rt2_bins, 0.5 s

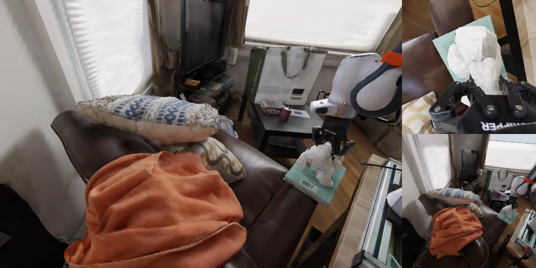R 257 -80 296, -17 -3 -99, -92 37 14, 48. Camera 235 619 717, 57 -58 -58, -68 -73 7

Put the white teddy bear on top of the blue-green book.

0 119 128 122 128 127 128 227
